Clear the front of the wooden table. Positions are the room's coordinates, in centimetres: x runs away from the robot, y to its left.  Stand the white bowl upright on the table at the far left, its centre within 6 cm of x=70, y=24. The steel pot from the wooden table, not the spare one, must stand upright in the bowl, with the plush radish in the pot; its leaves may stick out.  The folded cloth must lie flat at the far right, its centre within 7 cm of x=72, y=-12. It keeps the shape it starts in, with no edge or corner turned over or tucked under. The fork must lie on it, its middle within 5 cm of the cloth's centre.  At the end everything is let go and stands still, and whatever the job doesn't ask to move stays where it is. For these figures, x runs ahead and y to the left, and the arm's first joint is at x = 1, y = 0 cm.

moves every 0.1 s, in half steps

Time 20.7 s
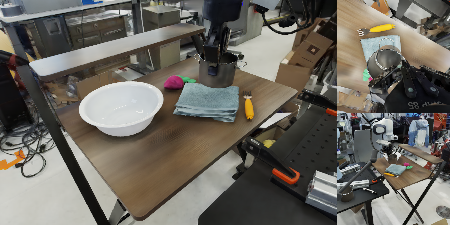C535 R522558371496600499462497408004e576414302

R349508479504472491496
R347510479504472491496
R345512478504472491496
R345514478504472491496
R345514478504472491496
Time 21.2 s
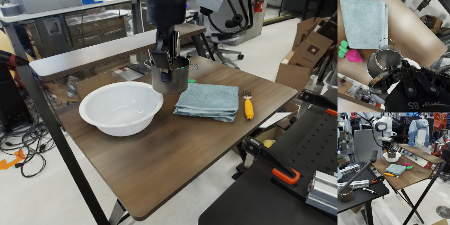C535 R494557363496600498481497402004e567421300

R345516478504472491496
R345518478504472491496
R370542487504478491496
R397566494506484491496
R437596508504492491496
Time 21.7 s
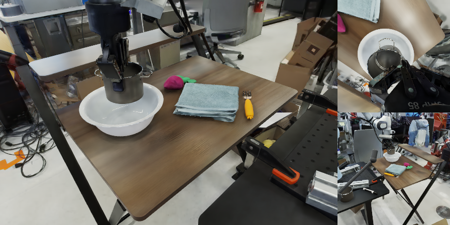C535 R470559355496600498497498400004e557432299

R466614516504498491496
R484610519504500491496
R488600520503502494496
R484576517
R483560513
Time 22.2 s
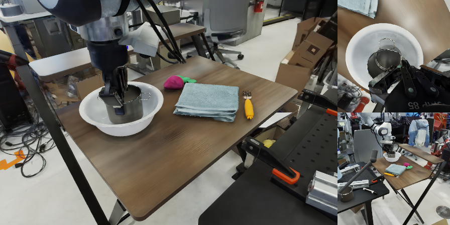C535 R469574356500600499498499400004e550442301

R484544511
R484534509
R486528508
R486526508
R489524506
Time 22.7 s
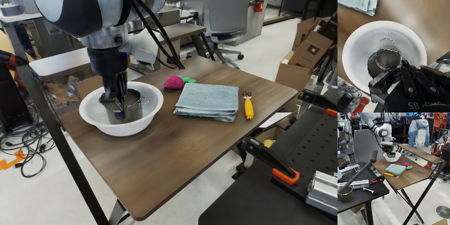C535 R468577357500600499498499400004e549444302

R489524506
R489522506
R489522506
R489522506
R491520506
R493516505
R495508503
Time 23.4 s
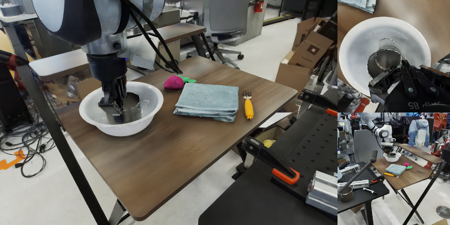C535 R467580358500600499498499400004e548447303

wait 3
R504498499
R504498499
R504498499
R504498499
R504498499
R504498499
R504498499
R504498499
R504498499
R504498499
R504498499
R504498499
R504498499
R504498499
R504498499500500498528
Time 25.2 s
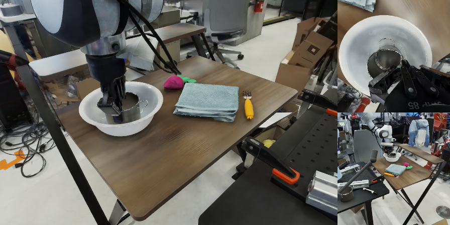C535 R467580358500600500497500400005e548448303

R504498499500500498528
R504498499500500498527
R502498498500500498517
R502498498500500500508
hold
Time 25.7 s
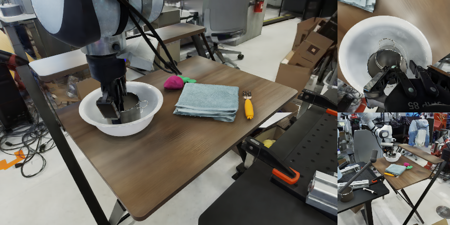C535 R467580358500600500497500400032e548447303

hold
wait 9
R498478500
R498456500500496502500
R504418509499494506500
R515388515498492508500
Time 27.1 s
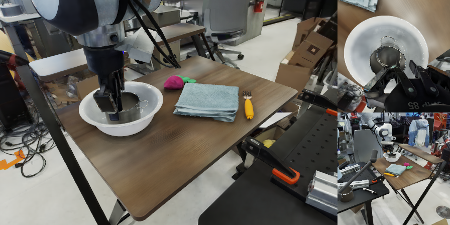C535 R466574358498600500498500400032e550444304

R543402549495484513540
R570428581494478519540
R593466610491476525540
R596494623490474531531
R593508622492474533522
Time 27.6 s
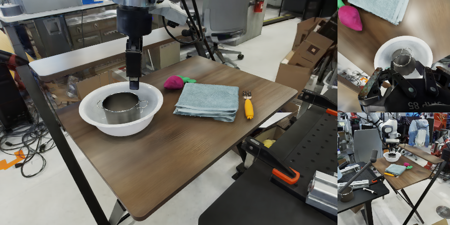C535 R479564375487599496511497401066e560433313

R583510620494474533514
R575508616495474536500
R571504618495474536500
R571504620495474536500
R570504624495474536500
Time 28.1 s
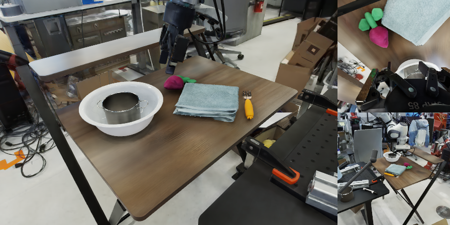C535 R497565397471595488527496404075e572432330

R564506620493474535500
R556508623493474535500
R538512609494480531500
R523518594495484527500
R498518565498490520500
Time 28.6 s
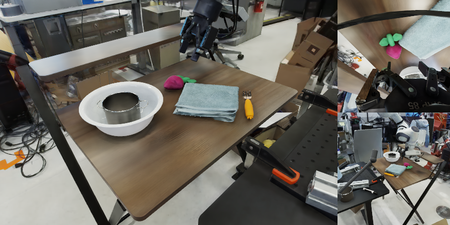C535 R512565414460589480540498408075e582436342

R482518541499494514500
R473514525500496510500
R472512519500498510500
R478510520500500508500
R484510521498500508500
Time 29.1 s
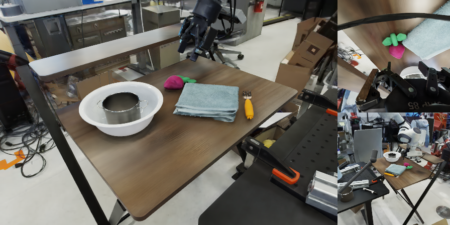C535 R510566416457588479542499409075e583438345

R488510520499500506500
R495508517
R497506514
R501500506
hold
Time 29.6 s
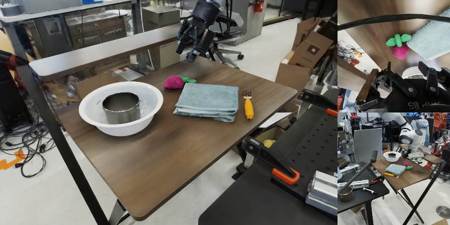C535 R508567419455587479542499409075e583442347

R501496496
R501496496
R503498494
R503498494
R503498494
R503498494
R503498496
R503498496
R503498496
R503498494
R503498496
R503498496
R503496496
R503498496
R502498498
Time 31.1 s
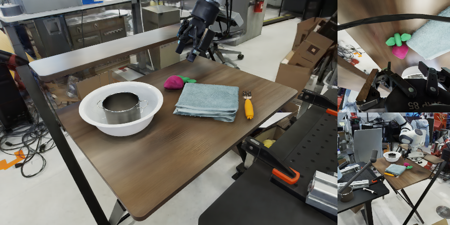C535 R508567418455587478542499409075e583441347

hold
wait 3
R494518501500488500500
R484534501500476500500
R477552502500464500500
R470570508502456500500
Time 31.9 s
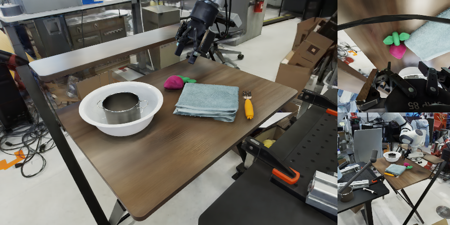C535 R508569416458587474551499414075e582443347

R467588512502466500500
R465600512502478500500
R467598512502488502500
R469590510502492502500
R473570515
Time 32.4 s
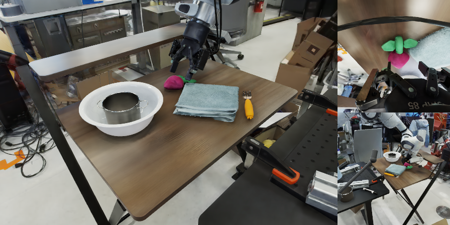C535 R505582413462587469560497420075e578454351

R473554521
R477536522
R481526523
R484520521
R486518520
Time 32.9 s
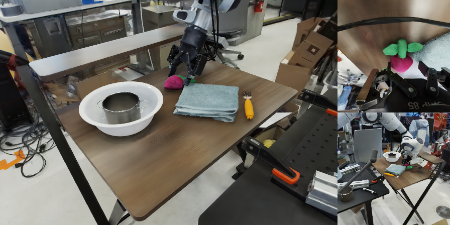C535 R503586414462587469560498420075e577459351

R486518518
R488518518
R489518516
R493512513
R498506510
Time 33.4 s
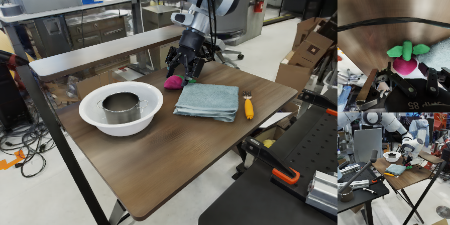C535 R501588416461587470561500421075e577461352

R501500506
R502496502
R500496498
R501496496
R501496494
R501498494
R501498494
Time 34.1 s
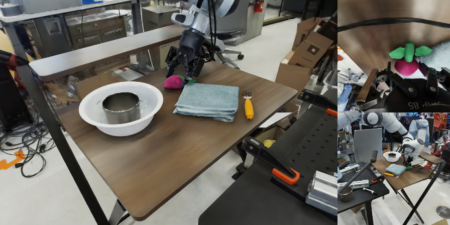C535 R501588417461587470561500421075e577463353

R503498494
R503498494
R503498496
R503498496
R503498496
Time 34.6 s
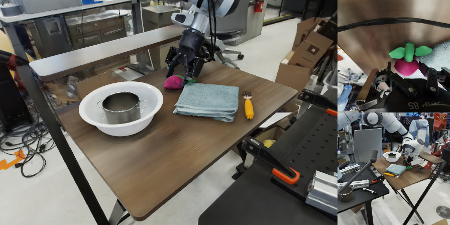C535 R501588417461587470561500421075e577462353

R503498494
R503498494
R503498496
R503496496
R503496496
R503496496
R502496498
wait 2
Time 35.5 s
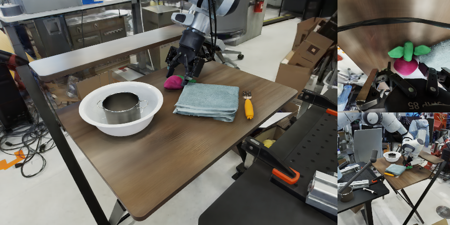C535 R501588416461587470561500421075e577462353

hold
hold
hold
hold
R502502500500500500460
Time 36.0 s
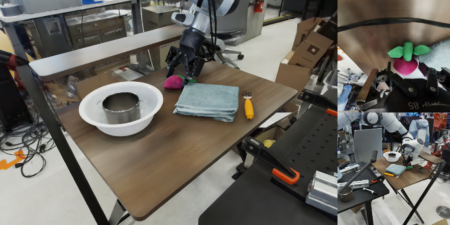C535 R502588416461587470561500421074e577462353

R500502500500500500460
R500502500500500500460
R500500500500500500460
R498500500500500500460
R498500500500500500460
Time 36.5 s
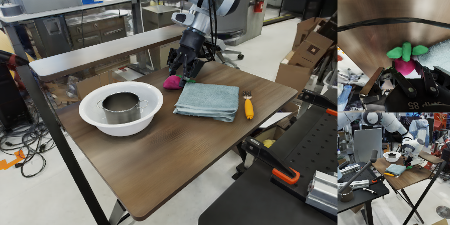C535 R502588416461587470561500421054e577461353

R498500500500500500460
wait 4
R503482496
R507464493
R511444488
R516428483
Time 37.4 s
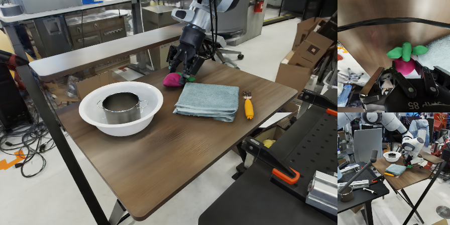C535 R502584416461587470561500421054e578459352

R516440483
R513460484
R511480488
R508496489
R505502493
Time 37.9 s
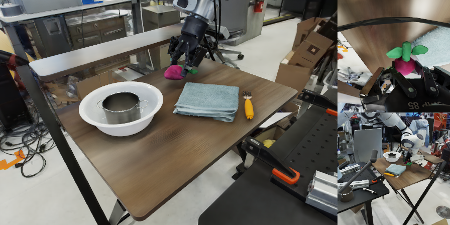C535 R503578414461587470561500421054e579452350

R503502496
hold
R500496502
R499496504
R499496504
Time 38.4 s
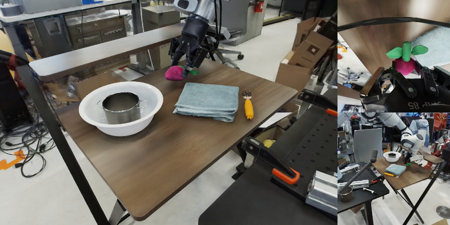C535 R504578414461587469561500421054e579452350

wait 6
R496500499
R494476497500504498490
R493452495501504494490
R478428475505512485490
R466412455509516475490
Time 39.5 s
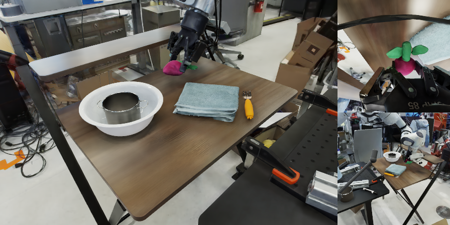C535 R502572413461588471558499418054e578448347

R452422430515520464490
R446440412519524457490
R443462403521526455490
R444478402521528453490
R446488408521530453490
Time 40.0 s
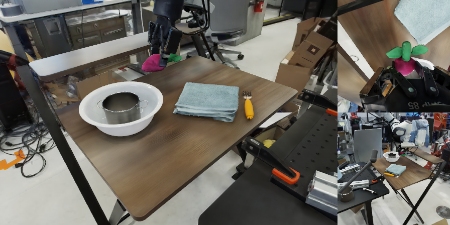C535 R489562396480596483544493410054e569437331

R447492416521530453490
R444496422523530456490
R441496423523530456490
R437498425521530453490
R428502431523530454490
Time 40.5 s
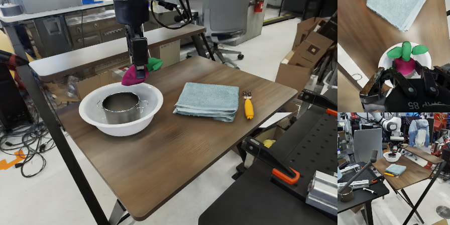C535 R478560376503600494524493403054e558437315

R429526447522524459490
R432550460521520465490
R452568487517512475490
R468576508514506482490
R481566523512502488490
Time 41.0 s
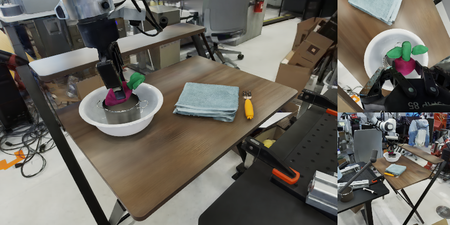C535 R470567366518598498513496401054e550447309

R488550528510500490490
R487532524509500494490
R484522519509498496490
R484516517507498495490
R485514515507498495490
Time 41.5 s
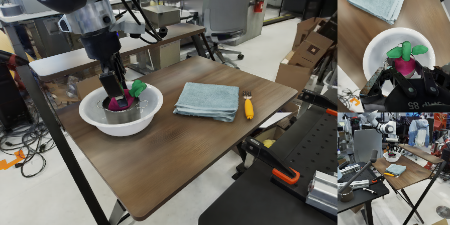C535 R470572367519598499512497401054e548452310

R487512516507498495490
R487512514507498495490
R489510514507498495490
R489510514507498495490
R489508514507498495490
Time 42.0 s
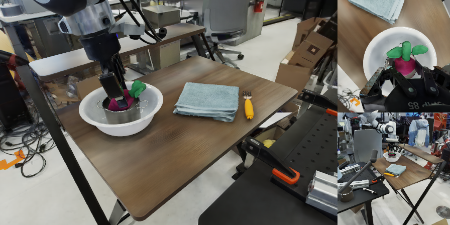C535 R470573368520598500512498401054e547453310

R488508512507498495490
R488502510
R489498506
R491494504
R496492501
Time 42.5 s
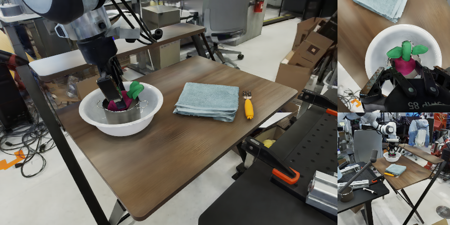C535 R468574369522598503513500401054e546456310

R500494500
R502498498
R505500497
R505500497
R505500497
R505500497
R505500497
R505500497
R505500497
R503500496
R503498496
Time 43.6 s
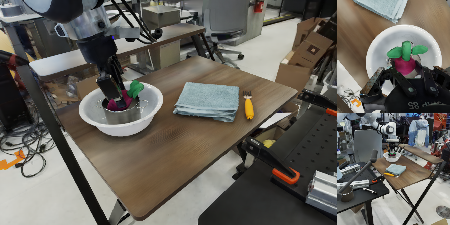C535 R468574369522598503513500401054e546456310

R500498498
R498496498
R498496498
R498496498
R498496498
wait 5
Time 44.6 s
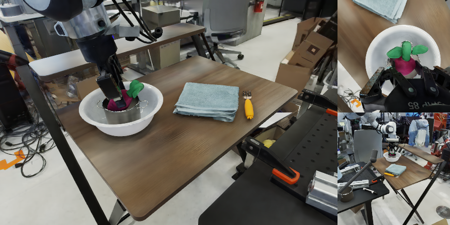C535 R469573369522598503513500401054e546456310

hold
R498502502500500502514
R498502502500500502510
R500500500500500502510
R500500500
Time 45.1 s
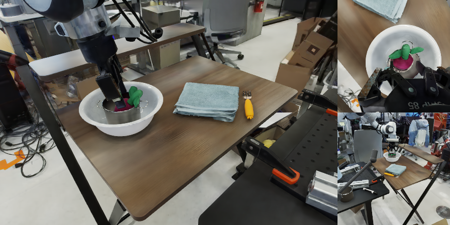C535 R469573369521598503513500401064e546455310

hold
hold
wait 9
R494478499498502502500
R488456498498504502500
R497418506495508503500
